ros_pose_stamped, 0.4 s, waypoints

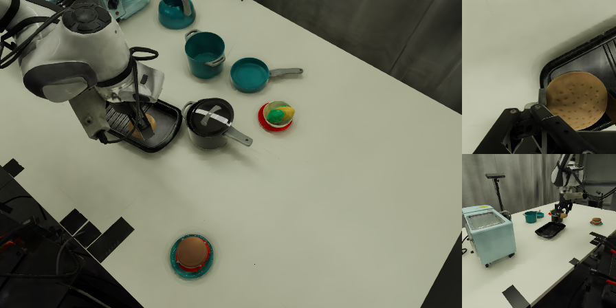R 509 -258 112, 3 1 -100, 50 86 2, 62. Camera 207 -657 845, 40 21 -89, 44 -90 -1
pose: {position: {x: 0.5092, y: -0.2584, z: 0.1120}, orientation: {x: 0.261, y: 0.965, z: 0.008, w: 0.014}}
gripper: {position: 0.0617}

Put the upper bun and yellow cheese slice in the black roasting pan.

pose: {position: {x: 0.5580, y: -0.2169, z: 0.0952}, orientation: {x: 0.278, y: 0.961, z: 0.000, w: -0.003}}
gripper: {position: 0.0212}
